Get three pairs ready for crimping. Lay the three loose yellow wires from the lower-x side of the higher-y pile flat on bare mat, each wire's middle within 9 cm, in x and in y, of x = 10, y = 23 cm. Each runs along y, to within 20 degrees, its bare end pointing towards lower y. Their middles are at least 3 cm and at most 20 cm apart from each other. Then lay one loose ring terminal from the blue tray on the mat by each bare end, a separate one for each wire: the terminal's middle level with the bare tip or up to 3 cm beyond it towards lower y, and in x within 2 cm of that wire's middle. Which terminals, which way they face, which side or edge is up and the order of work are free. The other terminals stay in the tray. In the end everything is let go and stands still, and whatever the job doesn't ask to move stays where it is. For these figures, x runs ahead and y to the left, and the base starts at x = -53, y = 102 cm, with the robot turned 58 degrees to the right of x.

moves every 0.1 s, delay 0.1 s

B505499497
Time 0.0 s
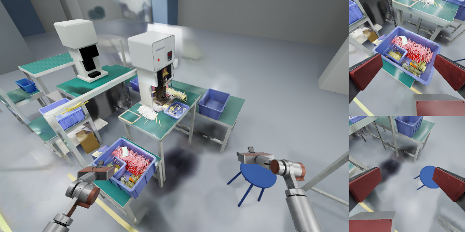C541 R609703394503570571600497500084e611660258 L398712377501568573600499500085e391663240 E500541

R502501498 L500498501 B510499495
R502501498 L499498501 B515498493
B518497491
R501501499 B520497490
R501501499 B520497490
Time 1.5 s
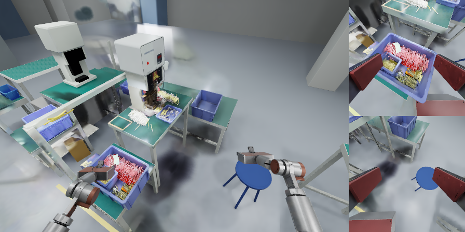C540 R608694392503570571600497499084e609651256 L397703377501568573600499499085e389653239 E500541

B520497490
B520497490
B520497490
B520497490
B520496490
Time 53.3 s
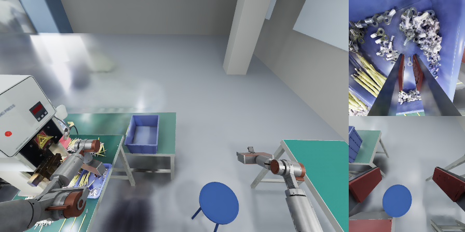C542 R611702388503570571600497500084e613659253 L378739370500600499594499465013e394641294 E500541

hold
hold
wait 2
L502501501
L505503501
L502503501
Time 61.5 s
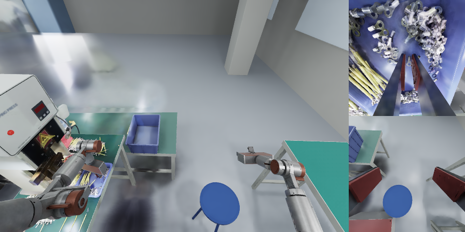C542 R611702388503570571600497500084e613659252 L379740370500600498596500473009e395641294 E500541

hold
L499499501
L499499499
hold
L499500500
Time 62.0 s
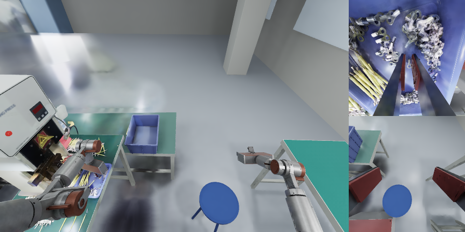C542 R611702388503570571600497500084e613659253 L378740370499600500596501473009e395641294 E500541

L499500500
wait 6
L500494500
L500488500
L501486500
L501491500
L501497501
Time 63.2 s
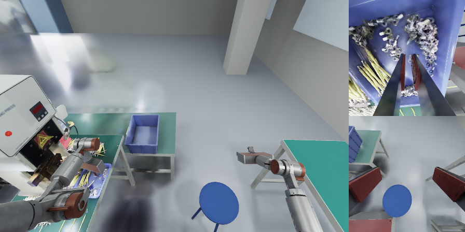C542 R611702388503570571600497500084e613659253 L378735370499600500596500474009e395642292 E500541

L500499500
hold
hold
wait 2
L501504502e499498504
L502511505e498494508
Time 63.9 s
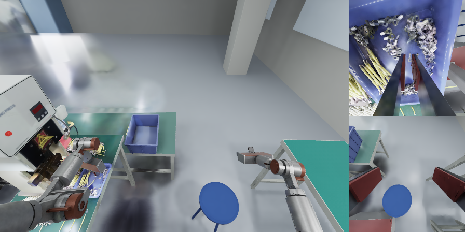C542 R611702388503570571600497500084e613659253 L378737369500600499596500473009e395642293 E500541

L501512505500499500500e498493509
L500505504e499496505
hold
hold
hold
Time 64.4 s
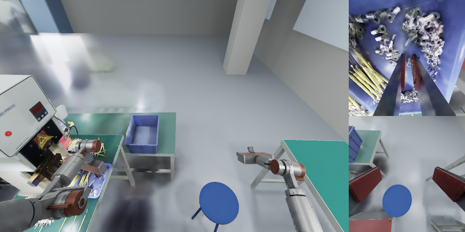C542 R611702388503570571600497500084e613659253 L378740370500600499597500474009e395641294 E500541

hold
L501500501
L502501502
L502501502
L502501502
L502501503
L501500503
L501500502
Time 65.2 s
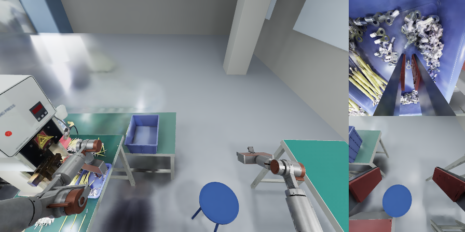C542 R611702388503570571600497500084e613659253 L379740371500600499597500474009e395640295 E500541

L501501501
hold
hold
hold
hold
L500501500
L500501500
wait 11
L501500501500500500491
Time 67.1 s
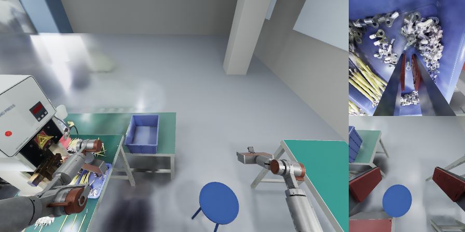C542 R611702388503570571600497500084e613659253 L379740371500600499597500474006e395640296 E500541

L501500501500500500491
hold
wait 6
L500494499500500500508
L501488498
L502486498
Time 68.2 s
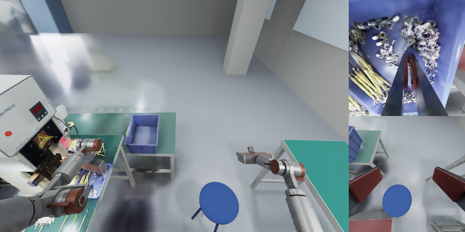C542 R611702388503570571600497500084e613659253 L379736372499600500597500475004e396640295 E500541

L502487497
L501489498
L501494498
L501498500
hold
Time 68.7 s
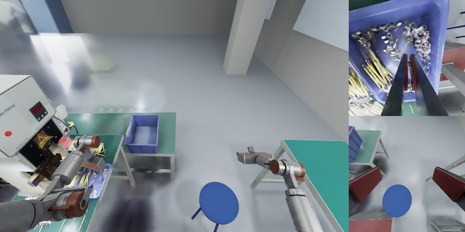C542 R611702388503570571600497500084e613659253 L379732371500600500597500475004e397642292 E500541

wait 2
L499501497e500503497
L498503488e499509488
L495504476500499499500e499516476
L492504464500497499500e500522466
L490503455499497499500e500524457
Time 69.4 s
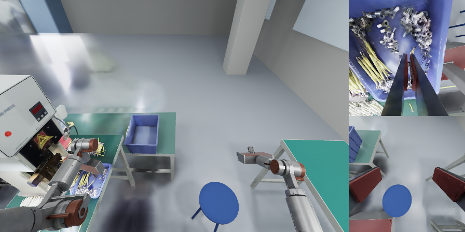C542 R611702388503570571600497500084e613659253 L377733360501600500597499477004e397649280 E500541

L488502446499497499500e499524451
L487498442500497500500e499523446
L487494440500497500500e499520445
L488491443499498500500e500515449
L490491450499498501500e500510456
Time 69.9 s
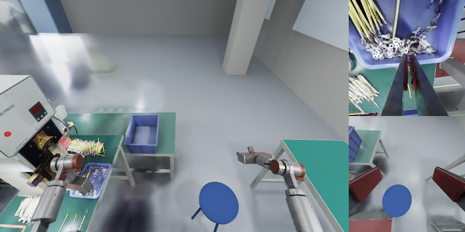C542 R611702388503570571600497500084e613659253 L371730334501600500598499481004e396658259 E500541

L492492461e500507465
L495495475e500504478
L498498490e500501491
hold
hold
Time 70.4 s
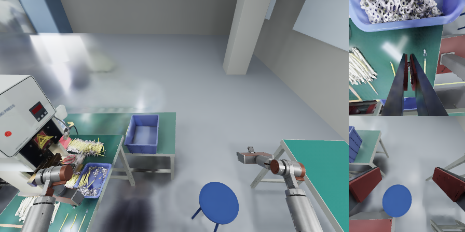C542 R611702388503570571600497500084e613659253 L368728323500600499598500483004e396660247 E500541

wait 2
L500514501e500500499
L500539501e500500497
L501543498e499501496
L501522498e500500497
L500505500
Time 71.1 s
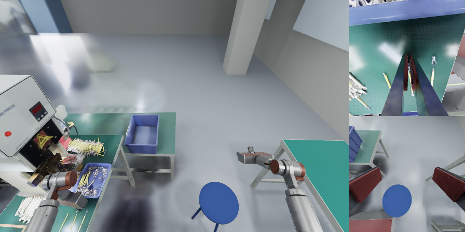C542 R611702388503570571600497500084e613659253 L368741323500600499598500482004e396661247 E500541

hold
hold
hold
L500500500500500500514
L500500500500500500511
hold
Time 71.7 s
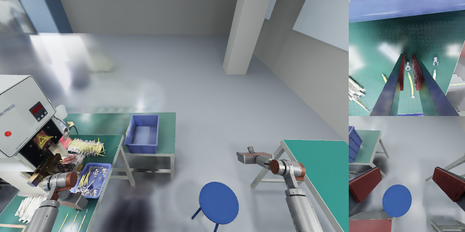C542 R611702388503570571600497500084e613659253 L368741323500600499598500482016e396661247 E500541

hold
hold
hold
L500494500
L501488501
L501486502
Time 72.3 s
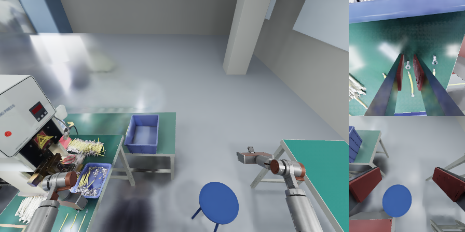C542 R611702388503570571600497500084e613659253 L368738323500600499598499482015e396661247 E500541

L501486501
L501486501
L501486501
L500491501
L500497501
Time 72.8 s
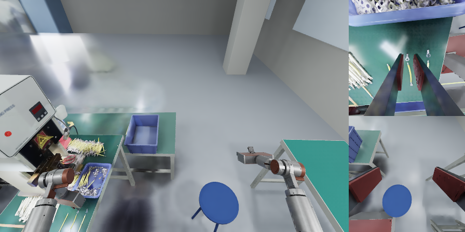C542 R611702388503570571600497500084e613659253 L368732322500600499598499483015e396660248 E500541

hold
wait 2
L502500506500501500500e501499505
L505502522500506500500e501497521
L509503542500513500500e501492539
L512500559501517499500e501487553
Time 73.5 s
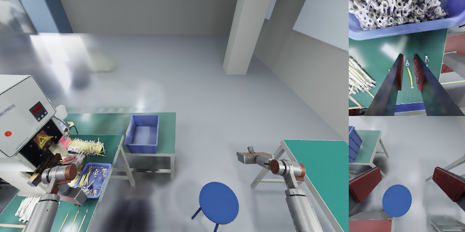C542 R611702388503570571600497500084e613659253 L371733334501600498595499470015e397657259 E500541

L514495566501520499500e501481560
L514490566501520500500e502477560
L513487560501518501500e502475555
L510487547500515501500e501477543
L505491528500509501500e500485527
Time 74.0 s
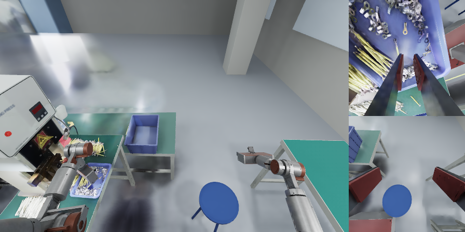C542 R611702388503570571600497500084e613659252 L377730361500600498582499442015e397650281 E500541

L502495512501503500500e500494510
L501499502
hold
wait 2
L502511502500498500500e500498503
L506531504500494500500e501495508
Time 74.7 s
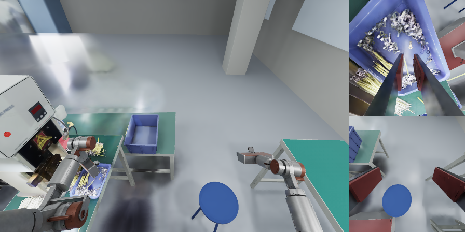C542 R611702388503570571600497500084e613659253 L378732365500600500581500442015e397646287 E500541

L507535503500493500500e501495508
L504517501500497500500e500497505
L501502501
hold
hold
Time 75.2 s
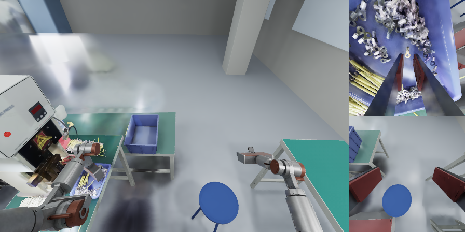C542 R611702388503570571600497500084e613659253 L380739365500600499584499446015e398645288 E500541

hold
L500501502
L500501502
L500500503
L500500503
L500500503
L501500503
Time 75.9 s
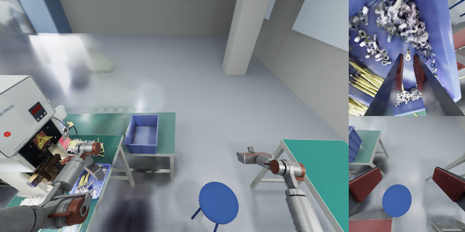C542 R611702388503570571600497500084e613659253 L380739366500600499584499445015e398645289 E500541

L501501503
L500501502
L500500502
L500501501
L501501501
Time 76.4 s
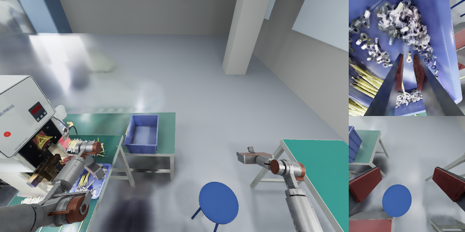C542 R611702388503570571600497500084e613659253 L380740367500600499584499445015e397644290 E500541

hold
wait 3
L500501501
hold
L500501501500500500490
L500500501500500500490
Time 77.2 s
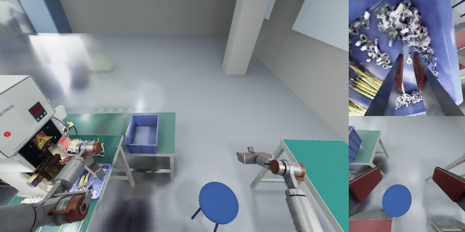C542 R611702388503570571600497500084e613659253 L380740367500600499584499446007e397644290 E500541

hold
hold
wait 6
L500495499
L501488498
L501486497
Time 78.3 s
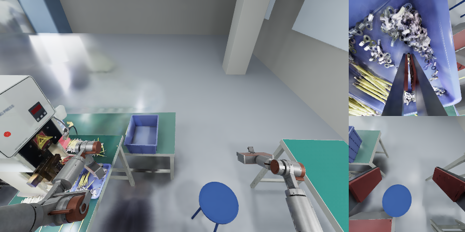C542 R611702388503570571600497500084e613659253 L380737369500600500584500446003e397644290 E500541

L501487498
L501489497
L501494499
hold
hold
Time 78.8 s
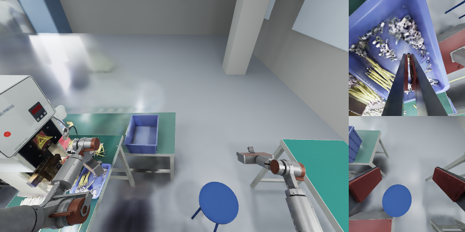C542 R611702388503570571600497500084e613659253 L380732368500600500584500446003e399646287 E500541

hold
L498501496500498500500e500502497
L493501485500493499500e500508488
L485502470499487498500e501515475
L477502455499483498500e501520464
L470500444500479499500e501522454
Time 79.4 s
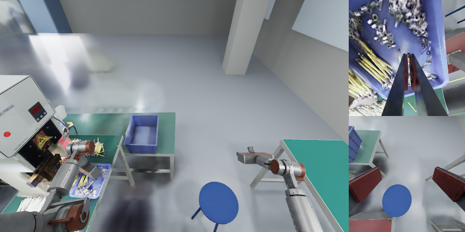C542 R611702388503570571600497500084e613659253 L372732354502600500594498465003e399651277 E500541

L466497435499477500500e502521450
L465494432499478501500e502518451
L467491438499481501500e502513456
L474491448499485501500e501509465
L484494468499491501500e501505478
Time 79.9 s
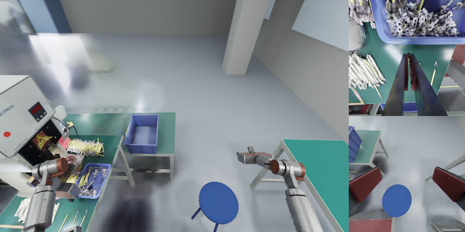C542 R611702388503570571600497500084e613659253 L357728325501600500600499497003e400658259 E500541

L494499487500497501500e501502491
L499500497
hold
hold
hold
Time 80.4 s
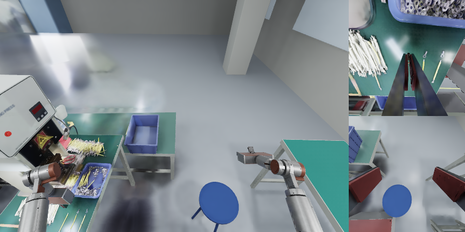C542 R611702388503570571600497500084e613659253 L356728322500600500600500500003e400659254 E500541

L499513500e498500500
L497538499e495500497
L497543498e494501497
L499522498e497500499
L500504500
hold
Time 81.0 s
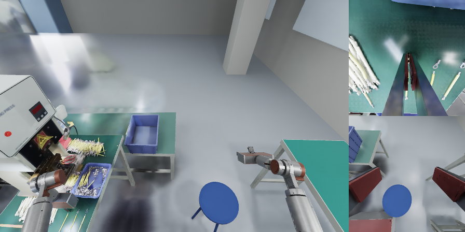C542 R611702388503570571600497500084e613659253 L355741322500600500600500499003e399659253 E500541

hold
hold
L500500500500500500513
L500500500500500500513
L500500500500500500506
hold
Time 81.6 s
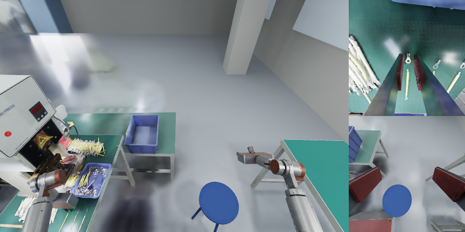C542 R611702388503570571600497500084e613659253 L355741322500600500600500499015e399659253 E500541

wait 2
L501494500
L501488501
L501487502
L502487502
L501492501
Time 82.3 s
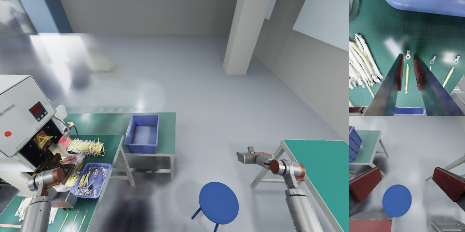C542 R611702388503570571600497500084e613659253 L356736321500600499600500500015e399659253 E500541

L500491500500500500540
L500488500500500500540
L500486500500500500540
L500486500500500500529e494500499
L500486501500500500516e493500499
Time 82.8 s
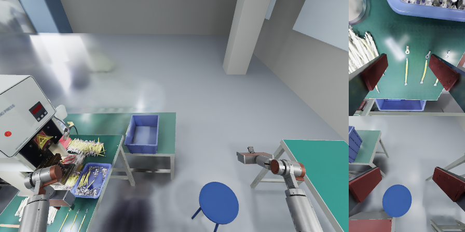C542 R611702388503570571600497500084e613659253 L356730322500600499600500500080e399659253 E500541

L500492500
L500492500
L500488500
L500486500
L501486500
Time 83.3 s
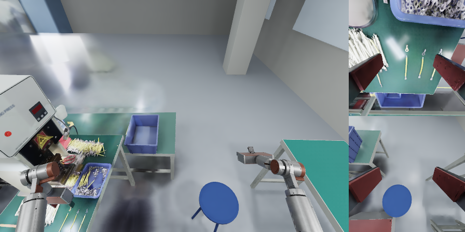C542 R611702388503570571600497500084e613659253 L356724321500600499600500501083e398659253 E500541

L501486500
L500492500
L500498501
hold
hold
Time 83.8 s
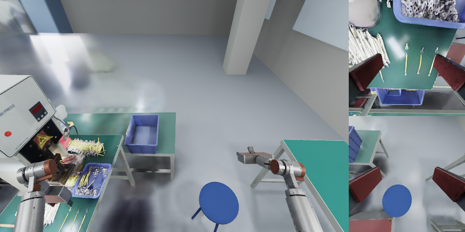C542 R611702388503570571600497500084e613659253 L356720321500600499600500501083e398659254 E500541

hold
hold
hold
hold
hold
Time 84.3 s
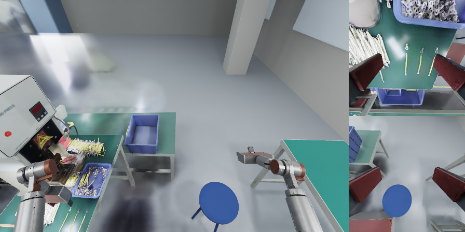C542 R611702388503570571600497500084e613659253 L356720321500600499600500501083e398659254 E500541

hold
hold
hold
hold
hold
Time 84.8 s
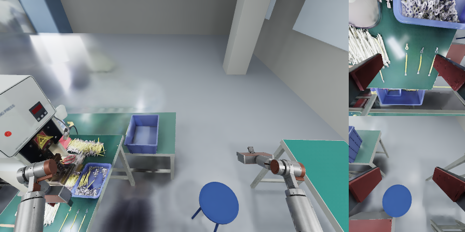C542 R611702388503570571600497500084e613659253 L356720321500600499600500501083e398659254 E500541

done
